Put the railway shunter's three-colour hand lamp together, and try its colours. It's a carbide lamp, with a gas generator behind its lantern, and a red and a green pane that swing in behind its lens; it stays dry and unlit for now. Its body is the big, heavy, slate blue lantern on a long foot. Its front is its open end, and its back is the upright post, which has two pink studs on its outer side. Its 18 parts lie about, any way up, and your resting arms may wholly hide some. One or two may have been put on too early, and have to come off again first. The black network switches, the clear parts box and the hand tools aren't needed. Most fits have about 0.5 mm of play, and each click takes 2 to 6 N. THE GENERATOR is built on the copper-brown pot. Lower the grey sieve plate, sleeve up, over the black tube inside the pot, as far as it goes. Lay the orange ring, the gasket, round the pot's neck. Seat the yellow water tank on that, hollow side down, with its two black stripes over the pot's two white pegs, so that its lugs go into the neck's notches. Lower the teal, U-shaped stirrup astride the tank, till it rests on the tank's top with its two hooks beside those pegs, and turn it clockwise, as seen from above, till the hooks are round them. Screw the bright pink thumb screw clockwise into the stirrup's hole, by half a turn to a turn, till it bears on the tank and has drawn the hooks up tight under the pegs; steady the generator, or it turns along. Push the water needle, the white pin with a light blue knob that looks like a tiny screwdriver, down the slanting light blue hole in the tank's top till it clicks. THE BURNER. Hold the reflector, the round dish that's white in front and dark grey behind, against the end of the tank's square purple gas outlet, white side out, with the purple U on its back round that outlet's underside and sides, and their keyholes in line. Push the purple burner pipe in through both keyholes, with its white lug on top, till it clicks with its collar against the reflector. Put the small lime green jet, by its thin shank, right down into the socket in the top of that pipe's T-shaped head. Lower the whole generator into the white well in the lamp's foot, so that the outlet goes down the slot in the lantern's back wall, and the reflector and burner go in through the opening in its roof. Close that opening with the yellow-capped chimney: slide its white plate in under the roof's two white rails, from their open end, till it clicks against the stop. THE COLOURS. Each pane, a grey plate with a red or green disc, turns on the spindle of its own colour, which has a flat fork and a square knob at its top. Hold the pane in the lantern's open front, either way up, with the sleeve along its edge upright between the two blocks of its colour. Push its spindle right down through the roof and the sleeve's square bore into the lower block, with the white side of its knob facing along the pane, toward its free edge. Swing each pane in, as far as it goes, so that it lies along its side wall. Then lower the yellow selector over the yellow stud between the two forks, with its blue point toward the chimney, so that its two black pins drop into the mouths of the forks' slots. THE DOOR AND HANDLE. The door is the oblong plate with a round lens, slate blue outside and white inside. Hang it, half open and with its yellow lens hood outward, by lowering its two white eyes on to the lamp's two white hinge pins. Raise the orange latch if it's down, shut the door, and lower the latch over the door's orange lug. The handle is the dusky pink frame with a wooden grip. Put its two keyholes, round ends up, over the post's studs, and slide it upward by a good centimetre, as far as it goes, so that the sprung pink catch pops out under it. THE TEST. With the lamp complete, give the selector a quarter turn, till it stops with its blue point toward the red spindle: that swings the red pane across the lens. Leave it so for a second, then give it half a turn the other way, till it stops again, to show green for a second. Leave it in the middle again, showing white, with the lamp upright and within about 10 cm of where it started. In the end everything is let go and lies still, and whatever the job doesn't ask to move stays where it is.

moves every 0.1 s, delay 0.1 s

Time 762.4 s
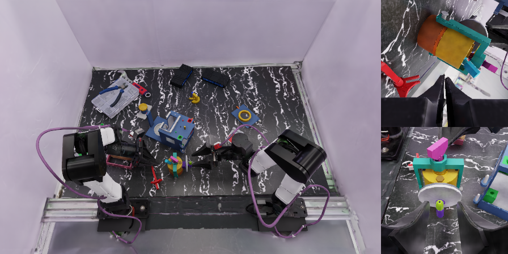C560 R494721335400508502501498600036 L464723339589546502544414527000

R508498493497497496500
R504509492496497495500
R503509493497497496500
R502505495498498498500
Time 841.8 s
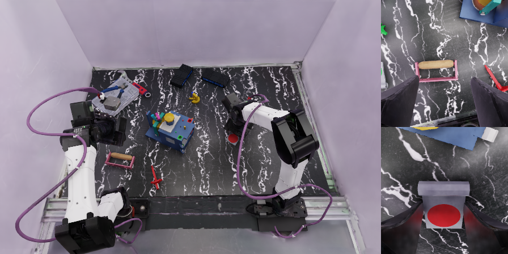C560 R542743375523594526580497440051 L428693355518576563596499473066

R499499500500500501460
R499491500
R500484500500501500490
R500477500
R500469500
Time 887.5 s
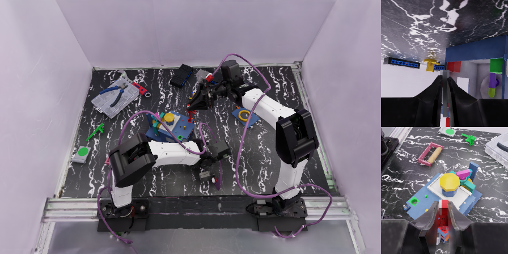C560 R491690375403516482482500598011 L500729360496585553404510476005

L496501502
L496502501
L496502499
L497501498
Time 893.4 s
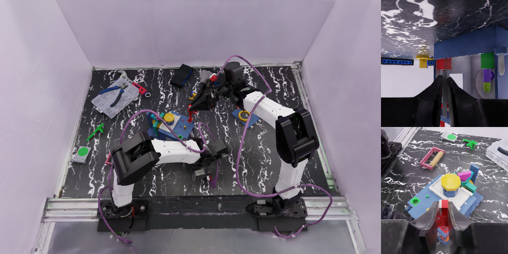C560 R492690375403511480480501598011 L495729363486581557403500475005

R499498501
R499498501
R498499500501499501490
R497500498
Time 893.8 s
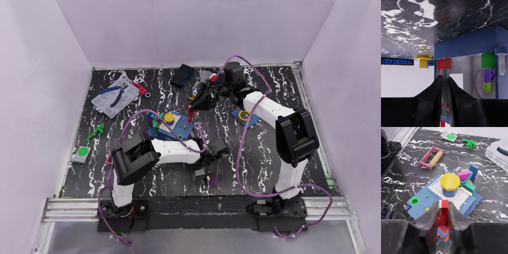C560 R492691376402511481481500598011 L495729363486581557403501475005

R496499497
R495499497
R496501497
R497502498
R498504498
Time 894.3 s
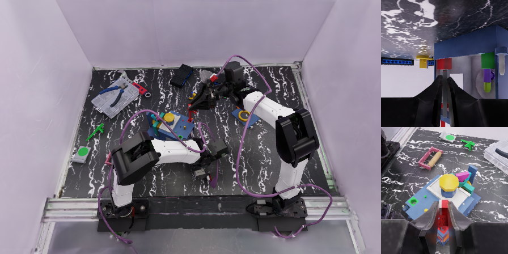C560 R492690376402511481481498598011 L495729363486581557403501475005

R498505498
R498506498
R498507498
R498507498
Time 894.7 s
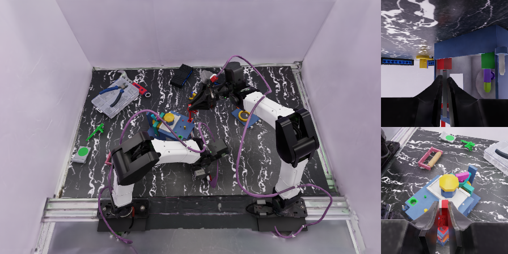C560 R492690376402510481480498598011 L495729363486581557403501475005

R498506498
R498505499
R498505499
R497505499
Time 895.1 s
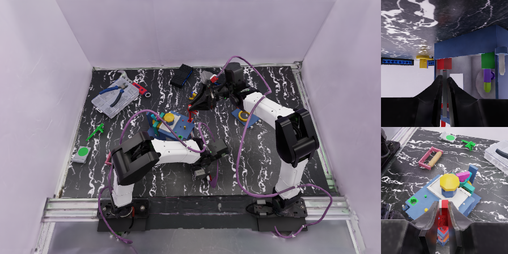C560 R492691376402510480480498598011 L495729363486581557403501475005

R498505499
R498503499
R498502499
R498502499
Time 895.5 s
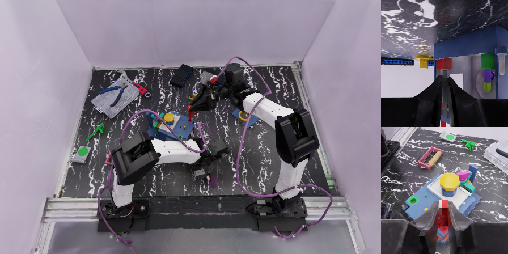C560 R492691376402510481480498598011 L495729363486581557403501475005

R498502499
R499502499
R499502499
hold
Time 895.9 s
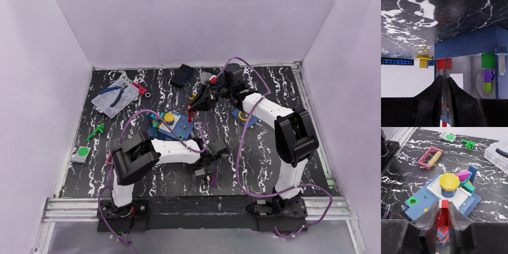C560 R491692376402510481481498598011 L495729363486581557403501475005

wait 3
R500503500
R500507500
R500510500
R500512500
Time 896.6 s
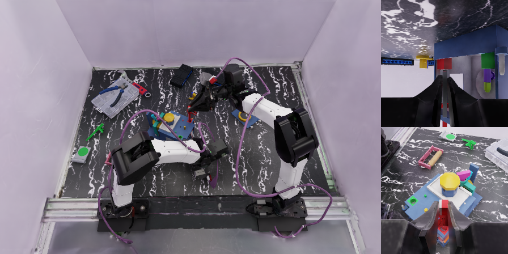C560 R491693375402510481480499598011 L495729363486581557403501475005

R500510500
R500509500
R500505500
R500505500501499501490
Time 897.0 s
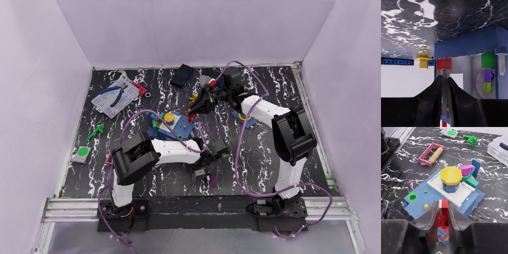C560 R491697375402511481480500598011 L495729363486581557403501475005

R500505500
R500505500
R500503500
hold
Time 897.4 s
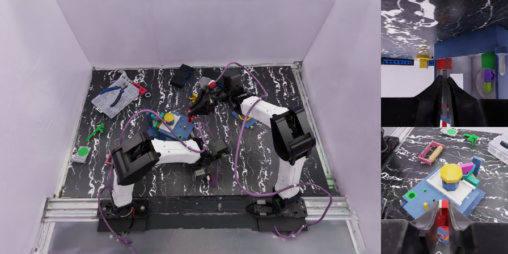C560 R491698375402510480480500598011 L495729363486581557403501475005

hold
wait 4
L500500500501501500514
L500500500501501500506
L499500500500501500505
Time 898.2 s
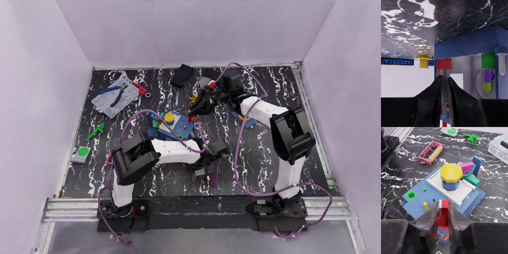C560 R491699375403510480480500598011 L495729363486581557403501475010

hold
hold
hold
hold
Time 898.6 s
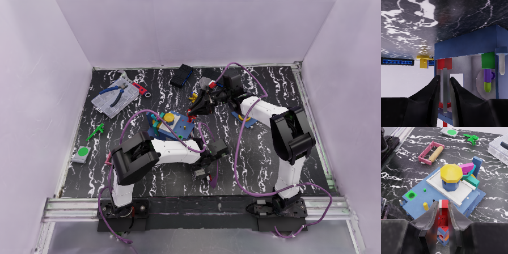C560 R491698375403510480480500598011 L495729363486581557403500476011

R501503501500498500490
R502505502500496500490 L498501499
R501510501499500500490 L498500499
R500512501499505500490
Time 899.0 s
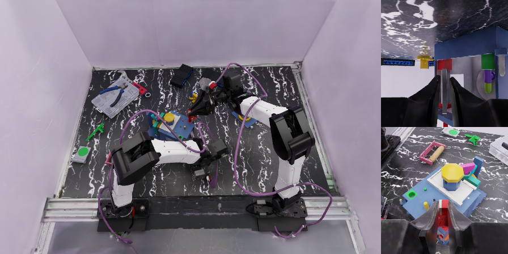C560 R491699375403510478478499598011 L495730363486581557403500476011

R501513502499503500490
R502517504499499499490
R500514503498501499490
R499515502498505499490
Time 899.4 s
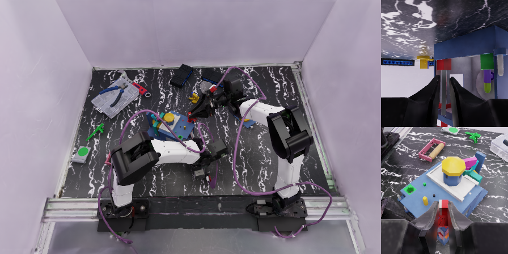C560 R492704375403509478478499598011 L495730363486581557403500476011

R500510502499502499490
R501506504499498499490
R500504502498501498490
R499504501497505498490
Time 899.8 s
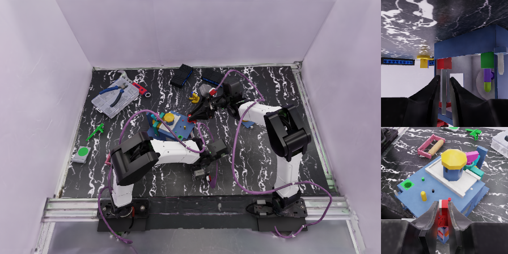C560 R491707375403509479479498598011 L495729363486581557403500476011

R501504501498503499490
R502503503499499499490
R501502502498501499490
R500503501498505498490
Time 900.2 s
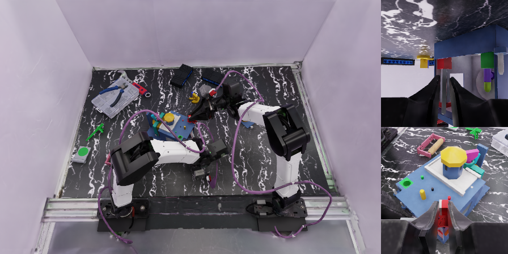C560 R491708375403509479478498598011 L495729363486581557403500476011

R500504501498502499490
R500506502498498498490
R500509502498499498490
R501512502497501497490
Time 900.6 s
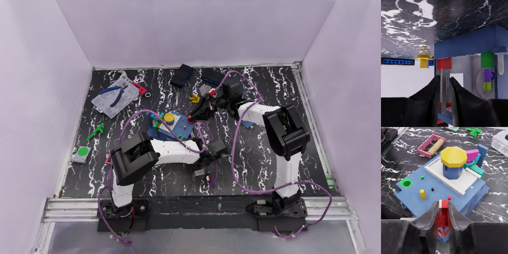C560 R491708375403508478478498597011 L495729363486581557403500476011

R501515502497503497490
R501516502497504497490
R501515502497504497490
R501515502497504497490
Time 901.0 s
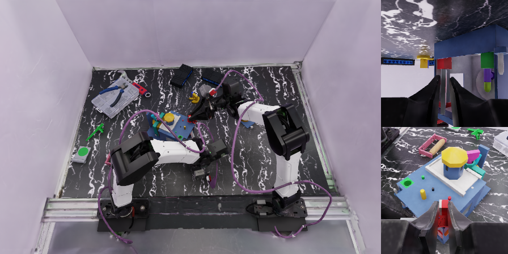C560 R491708375403508477477498597010 L495729363486581557403500476011

R501515502497504497490
R501515502497504496490
R501515502497504496490
R501515501496503496490
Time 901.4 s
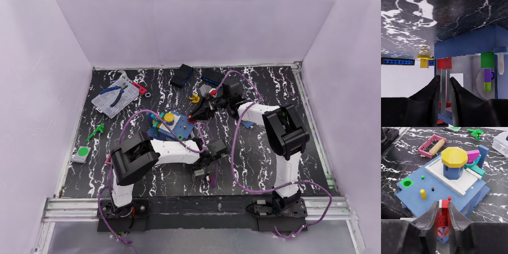C560 R491708375403508478477498597010 L495729363486581557403500476011

R501515501496503497490
R501514501496503497490
R501514501496503497490
R501514501496503496490
R501514501496503496490
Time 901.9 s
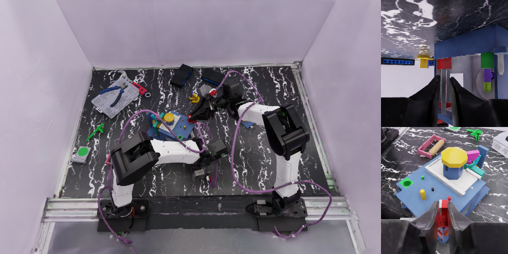C560 R491708375403508478478497597010 L495729363486581557403500476011

R501514501496503496490
R501514501496503496490
R501514501496503496490
R501514501496503496490
R501514501496503496490
R501514501496503496490
R500509501497499495490
R498504501499496493490
R497504501499502494490
R498504499499509496490
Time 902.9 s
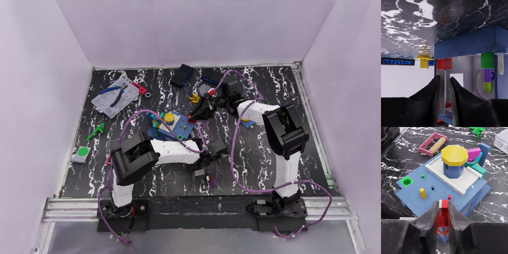C560 R491709375403510476476499597010 L495729363486581557403500476011

R501501500501505498490
R502501501500498498490
R502505501498496498490
R502507501497498497490
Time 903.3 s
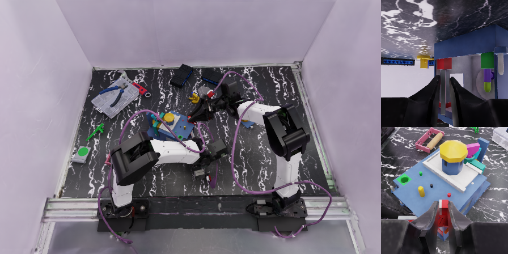C560 R491710375403512479478498598011 L495729363486581557403500476011

R501510500497502497490
R501513501496504497490
R501516500496505496490
R501515500496505496490
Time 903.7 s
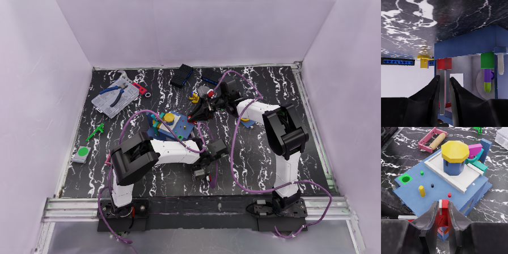C560 R491710375403512477477498597011 L495729363486581557403500476011

R501515500496505496490
R501515500495504495490
R501515500495504495490
R501515500495504495490
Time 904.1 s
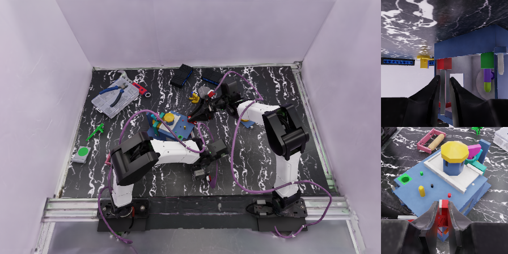C560 R491710375403511478477497597010 L495729363486581557403500476011

R501515500495504495490
R501515500495504495490
R501515500495504495490
R501515500495504495490
R501515500495504495490
R501515500495504495490
R501515500495504495490
R501515500495504495490
R501515500495504495490
R501515500495504495490
R501516500495504495490
R501519501495504493490
R501522501496505491490
R501523501496505490490
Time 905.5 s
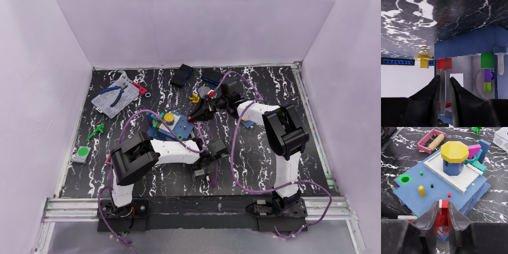C560 R491710375403511478478497597010 L495729363486581557403500476011

R501522501497505491490
R501522502496505491490
R501522502496505491490
R501522502496505491490
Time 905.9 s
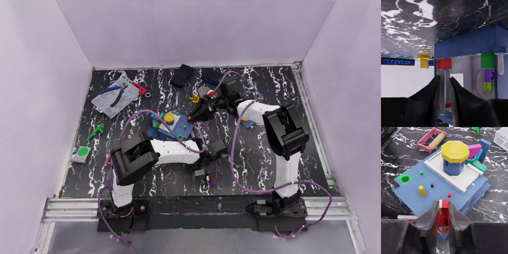C560 R491710375403512478477497597011 L495729363486581557403500476011

R501522502496506492490
R501522502496506492490
R501522502496506492490
R501523501495506492490
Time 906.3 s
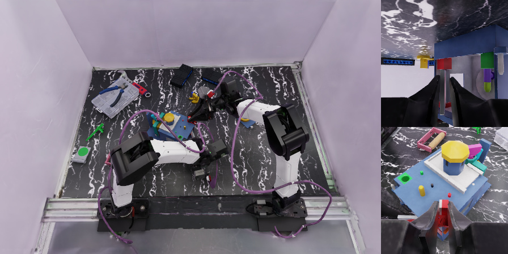C560 R491710375403512477477497597011 L495729363486581557403500476011

R501522501496506492490
R501522501496506492490
R501523501495506492490
R501523501495506492490
R501523501495506492490
R500500500500500500490
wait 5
R499502501500498496490
R499503502501495493490
R499507502500498493490
R500511501500501493490
R500513501501505495490
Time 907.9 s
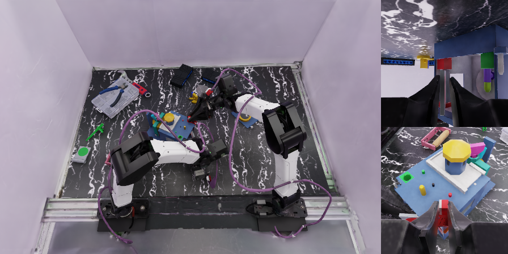C560 R492710375405515473473499596011 L495729363486581557403500476011

R501516501500507494490
R501519501499509493490
R501522501498510492490
R501523501497510492490
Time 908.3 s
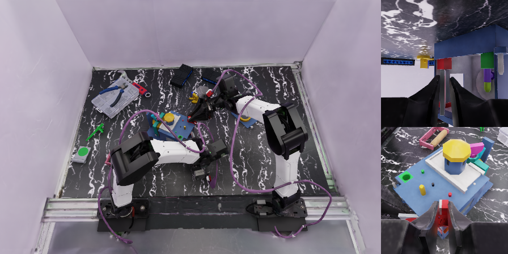C560 R492711375404515476475497597011 L495729363486581557403500476011

R501522501496509492490
R500522501496507492490
R500522501496506492490
R501523500495506492490
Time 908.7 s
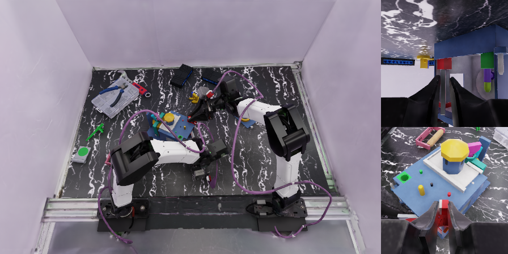C560 R492711375403515479478496597011 L495729363486581557403500476011

R501523500495506492490
R501523500495506492490
R501523500495506492490
R501523500495506492490
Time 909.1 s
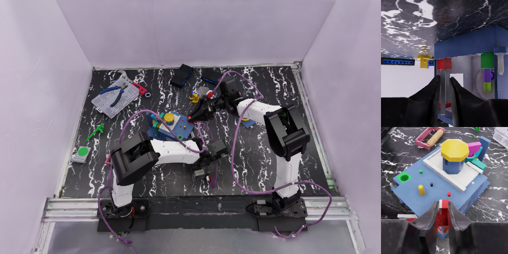C560 R492711375403515479478496597011 L495729363486581557403500476011

R501523500495506492490
R501523500495505492490
R501523500495505492490
R501523500495505492490
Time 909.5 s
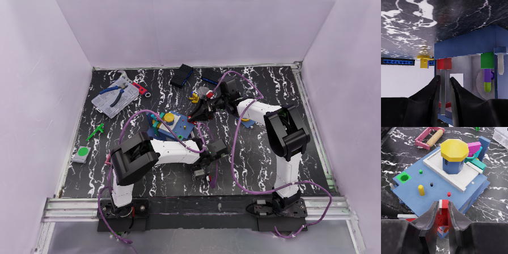C560 R492711375403515479478496598011 L495729363486581557403500476011

R501523500495505492490
R500500500500500500490
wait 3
R500501500500500500527 L500500500500500500527
R500501500500500500527 L500500500500500500527
R500501500500500500524 L500500500500500500520
R499496500
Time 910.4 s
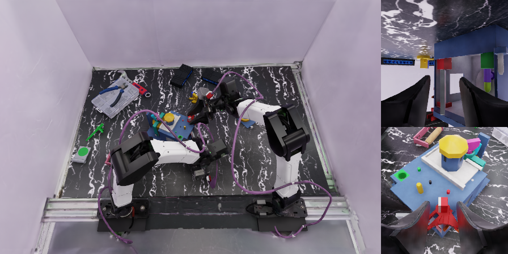C560 R492712376403516480479496598035 L495729363486581557403500476037

R499496499
R499496499
R500496499
R507495502 L501494495
R513495504 L501489491
R517494506 L502485489
R515494505 L503484490
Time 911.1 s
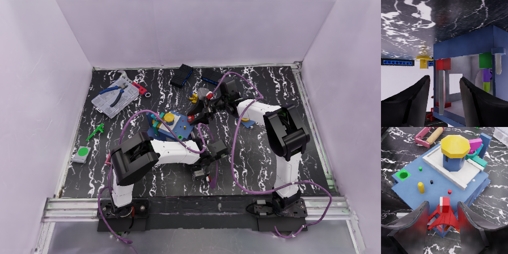C560 R492712375404516479478496597037 L495729362486581557403499477038

R517493507 L504481493
R516493507 L505480495502499497500
R515493507 L506479495502499497500
R516493508 L507478495502499497500
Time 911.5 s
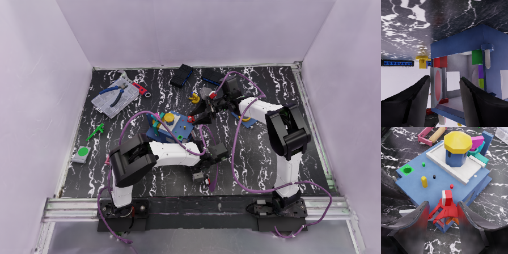C560 R495712375404515478477496597037 L494728359484581556403497477038

R516493508 L507478495502499497500
R516493508 L506478495502499497500
R513493507 L506480496502500497500
R510492507 L505483498502500497500
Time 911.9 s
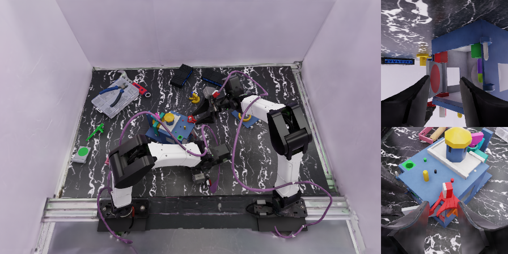C560 R498712376404516478477497597037 L495726358484582556403497477038

R507491507 L505485500502500497500
R504489506 L505486501502499496500
R503488507503501502500 L506486501502499496500
R503487508503501502500 L506486501502499496500
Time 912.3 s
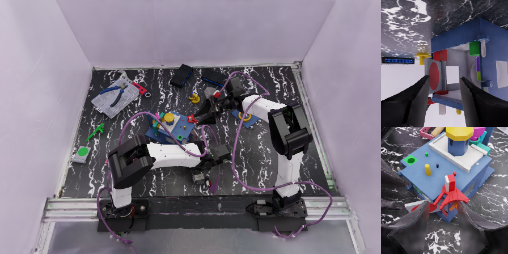C560 R499713375404517478478499597037 L494725357484582556403497477038

R502487508503501502500 L506488501502500497500
R501488506503501502500 L504492501
R500492502 L501497500
R499494499
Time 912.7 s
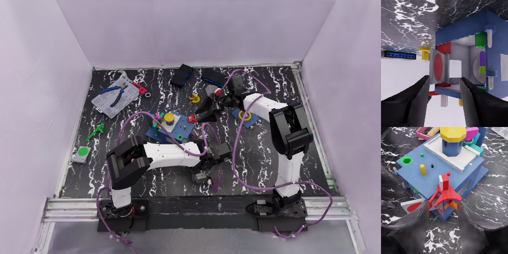C560 R500712378403516480479498598037 L496722357487581557403501477038

R499494499
R500495498
R500496497
R500496497
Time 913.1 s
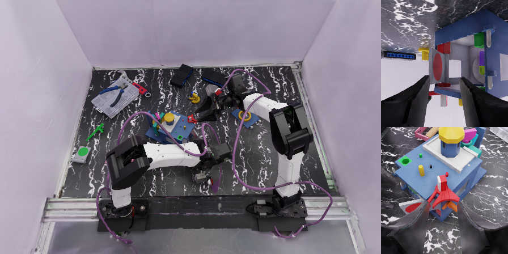C560 R500711378403516480479496598037 L496721357487581557403500477038

R500498497
R500500497
R500503497
R501504497
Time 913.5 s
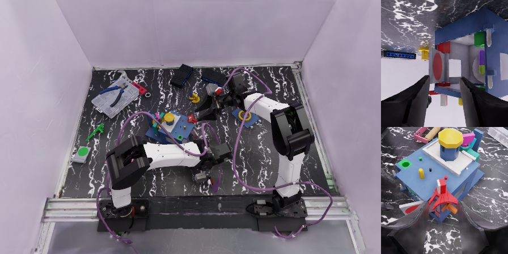C560 R500709379403516481479495598037 L496721357487581557403500477038

R500503498
R500502498
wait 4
R504499502 L505493498500499498500
R508497504499501499500 L510485496500499497500
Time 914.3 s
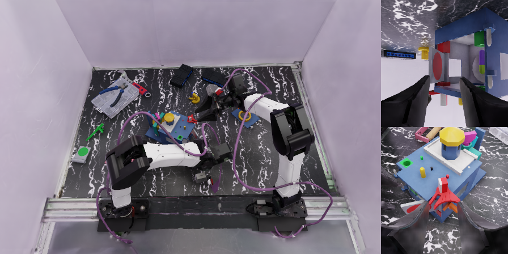C560 R500710378403516480479496598037 L496721357487581557403500477038

R521491507498505495500 L516474495500495493500
R532483513499509492500 L517468494500492490500
R534478515501510491500 L512473494499491491500
R538475513501513489500 L505480494497488491500
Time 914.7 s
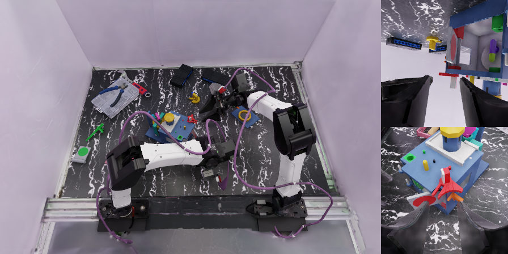C560 R506709378403518483483502599037 L503711357493580559404511474038

R539478508500515486500 L501486494495485491500
R534485505499513486500 L499492495495486492500
R538486505498515485500 L499495496494484490500
R541488503497517484500 L497498497493482489500
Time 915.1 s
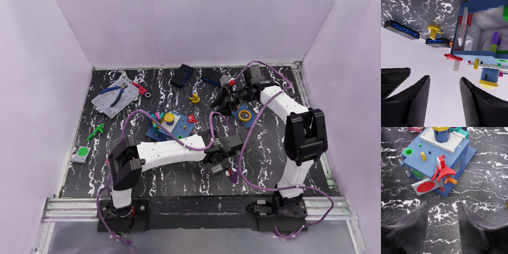C560 R516702380404527495496504600037 L506703356496581559410523463038

R535491503497514486500 L497501497493485491500
R538489501497516485500 L497501499493483490500
R540492497494518485500 L495502500493481489500
R534496499495516487500 L495504500493484491500
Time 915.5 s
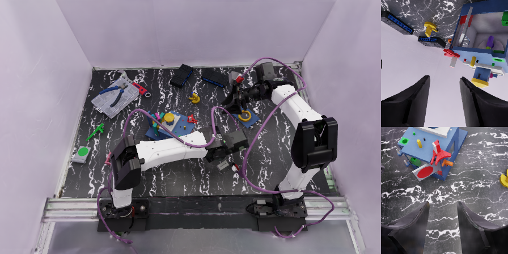C560 R527697379408538507510506599037 L507699356497582557418531451038

R538494496494518486500 L495504501493482489500
R541497492492520485500 L494504501492480488500
R533503492491516488500 L496505501493484490500
R537503490491519487500 L496505502493482489500
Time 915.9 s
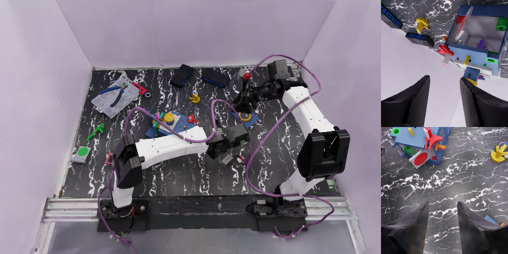C560 R537693378414547520526506596037 L507697356498584554431538438038

R539503488491520487500 L495506501493480489500
R545504484490524486500 L496505502492477486500
R549501482491527486500 L496505503492475485500
R548502481491528486500 L494507503491474485500
